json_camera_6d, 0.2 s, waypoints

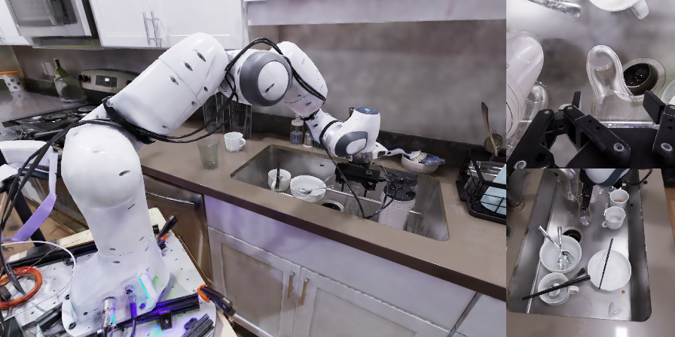R 392 93 952, 13 79 59, -86 -21 46, 78. Camera 486, -1 -88 -47
{"arm": {"position": [0.392, 0.093, 0.952], "rotation": [-0.488, 0.570, -0.661, -0.864, -0.207, 0.459], "gripper": 0.078}}

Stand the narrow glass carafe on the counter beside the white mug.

{"arm": {"position": [0.391, 0.093, 0.952], "rotation": [-0.489, 0.569, -0.661, -0.864, -0.210, 0.458], "gripper": 0.034}}
